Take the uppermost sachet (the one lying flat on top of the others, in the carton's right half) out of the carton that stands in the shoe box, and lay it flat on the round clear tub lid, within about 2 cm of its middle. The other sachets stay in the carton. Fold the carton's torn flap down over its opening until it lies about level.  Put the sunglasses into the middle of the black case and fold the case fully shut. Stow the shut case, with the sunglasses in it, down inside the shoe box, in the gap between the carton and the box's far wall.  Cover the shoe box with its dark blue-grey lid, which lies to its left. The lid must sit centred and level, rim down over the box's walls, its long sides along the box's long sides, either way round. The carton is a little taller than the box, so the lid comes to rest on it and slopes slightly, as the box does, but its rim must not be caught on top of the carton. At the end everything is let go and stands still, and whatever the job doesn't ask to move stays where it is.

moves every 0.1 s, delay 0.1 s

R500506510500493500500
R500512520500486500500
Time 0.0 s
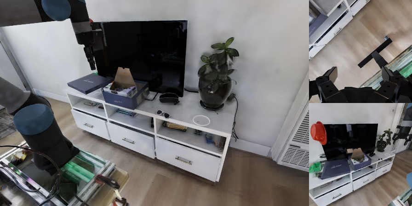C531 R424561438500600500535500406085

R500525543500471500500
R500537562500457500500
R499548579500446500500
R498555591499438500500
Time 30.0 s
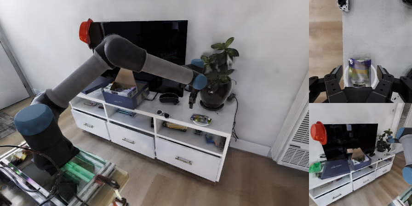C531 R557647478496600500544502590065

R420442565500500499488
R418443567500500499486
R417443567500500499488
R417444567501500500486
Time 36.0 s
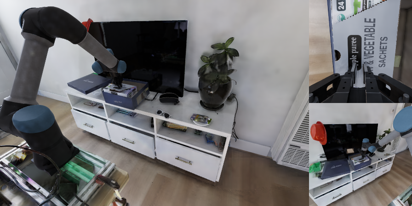C531 R425636538510598519545479587014

R499503498
R499502498
R499502498
R499502498
R499502498
R499502498
R499502498
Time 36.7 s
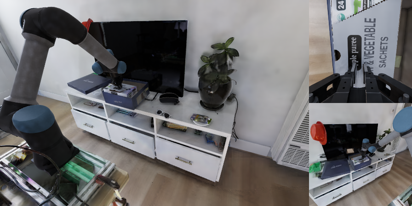C531 R425637538510598519545478586014

R499502498
R499502498
R499502498
R499502498
R496496495
R493491493
R479491479
R466491467
R459494461
R457496458
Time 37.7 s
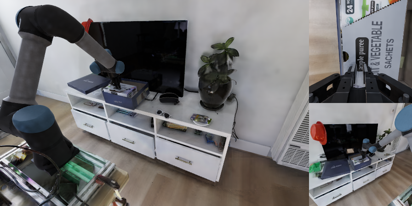C531 R421636534510598518545479587014

R465506467
R474516477
R485522488
R493525496
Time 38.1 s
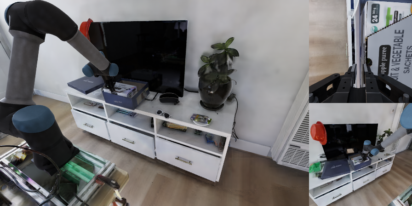C531 R412637526510598518545480587014

R499520503
R503514508
R506507512
R507503515
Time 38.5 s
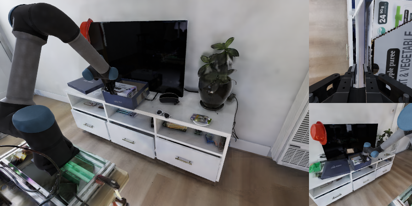C531 R411642526510598518545479587014

R507500512
R505500509
R504499505
R503499503
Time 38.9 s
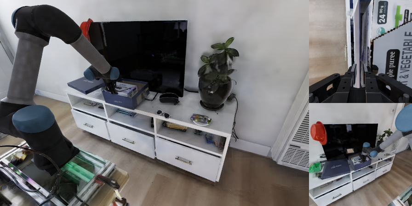C531 R412643528510598518545479587014

R503499502
R502499501
R502499501
R502499501
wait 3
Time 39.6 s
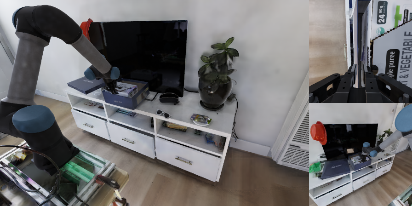C531 R413643529510598518545479587014

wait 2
R497495494
R495490489
R500477485
R505466483
R524467480497501500500
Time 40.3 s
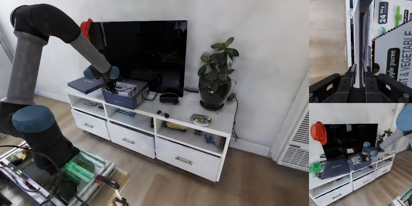C531 R412641527510598518545479587014

R543473477495502500500
R567483473492502499507
R586490469489503499507
R599495466488503498511
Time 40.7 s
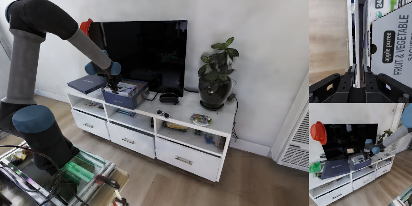C531 R422634522510598515547482587014

R607497464487503498511
R611501463487503498512
R613505463487503498509
R613512463486504498508
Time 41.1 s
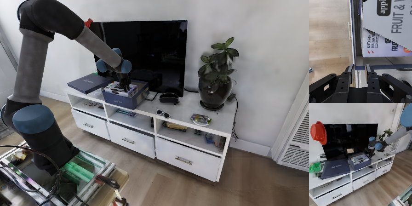C531 R447634514512599504549490587024

R613518463485504498507
R611525463484504498505
R610531463483504498500
R607535464483504498500
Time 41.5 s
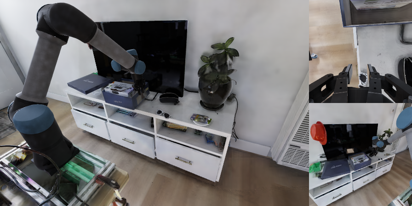C531 R474637506514599492551500586031

R606537464483504498500
R596535467484504498500
R586532470486504499500
R568526476488503499500
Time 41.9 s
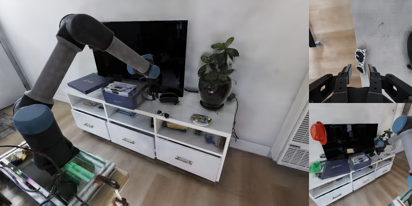C531 R500645498515596478554510583032

R552521482491502499500
R534514488494501499500
R520509493496501500500
R510505496
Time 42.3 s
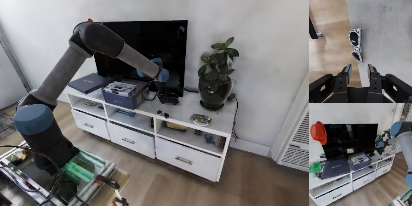C531 R514651493516594470556516581032

R504503498
R501502499
hold
hold
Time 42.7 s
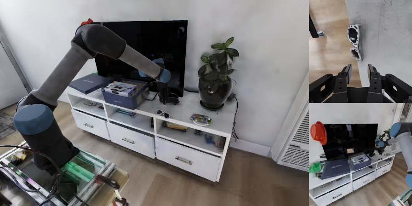C531 R516651493516594468557518581032

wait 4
R498507500495497498500
R496514500489495495500
R494522499482492493500
R492527499476490491500
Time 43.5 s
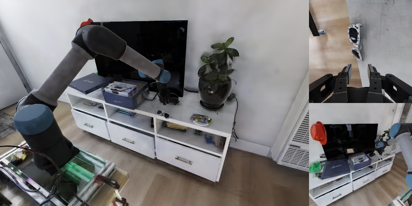C531 R515653492517592465556520581032

R492527499477491492500
R492526499480492493500
R492526498486494495500
R492528497492496497500
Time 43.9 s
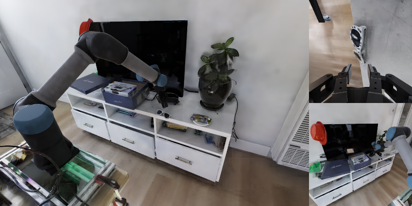C531 R514660492526583450552531580032

R492527496496498498500
R493526495
R494520496
R496514497
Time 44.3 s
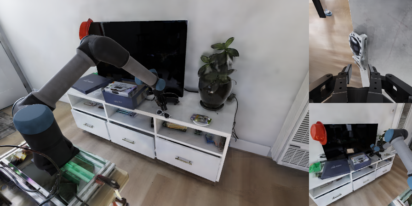C531 R512666491529580447551534579032

R497508499500500500468
R497505500500500500468
R498502500500500500468
hold
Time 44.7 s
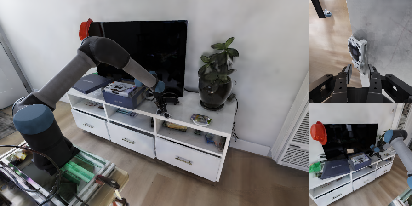C531 R511669490529580447551534579028

R499499501500500500477
R500499501500500500489
R500499501500500500489
R500499500500500500489
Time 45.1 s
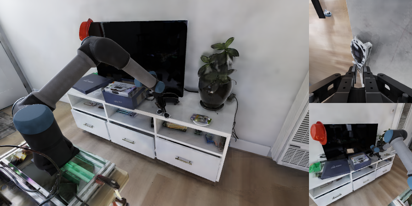C531 R511669490529579447551534579011

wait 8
R501486503504498498490
R502473505508495497490
R504455510514492494490
R506441515519489492490
R508442519520489491490
R510448522520489491490
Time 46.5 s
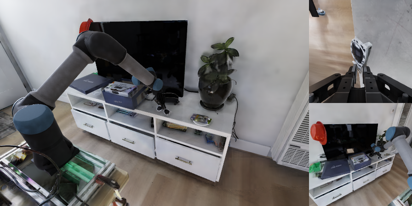C531 R511660492535583457547524585011

R513455531525487489490
R516460540530484487490
R520467554536480485490
R524471567541477483490
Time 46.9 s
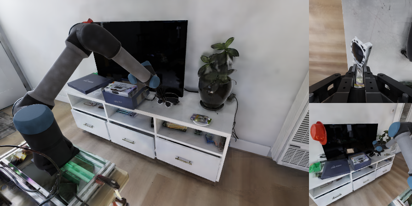C531 R514649500546586478539503592011

R524477568540478483490
R524481566537479484490
R519487553530483487490
R515491541523487489490
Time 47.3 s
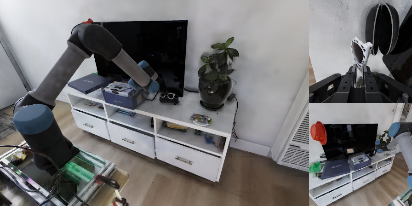C531 R519643516557580516520468593011

R510495526515492493490
R507498515509495495490
R504500508505498498490
R503501503
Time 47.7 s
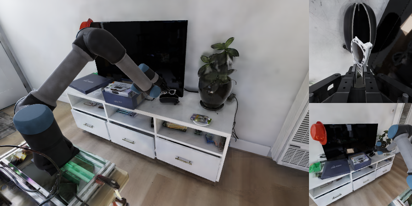C531 R522641524560573533509453588011

R502502501
R502502500
R502502499
R502501499
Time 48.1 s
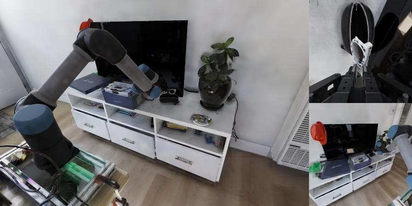C531 R522641525561572534509452587011

hold
hold
hold
hold
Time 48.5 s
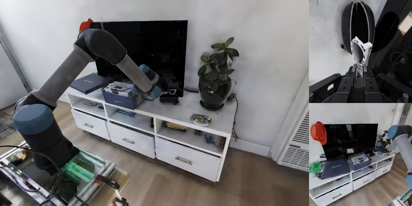C531 R523641524561572534509451587011

hold
R499507506498501500490
R499514512496503500490
R499521516495503500490
R498526519495503500490
R498528517495502500490
R498529515495501501490
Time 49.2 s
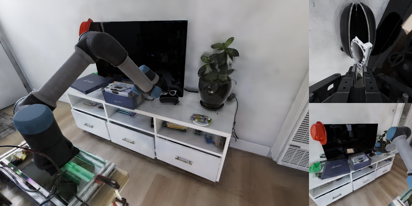C531 R523645527561573530511454588011

R499528512494501501490
R499528510493500501490
R499525509493500501490
R499522508493500501490
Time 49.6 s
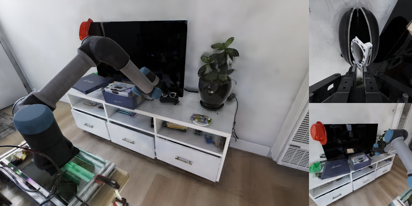C531 R523652530561575526512458590011

R498516506495500501490
R498511504496500501490
R498506503498500500514
R498504502499499500507
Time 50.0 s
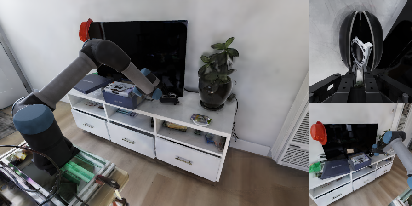C531 R523656532561576523513463592011

R498502502499499500507
R498501502499499500507
R498501502
R498501501
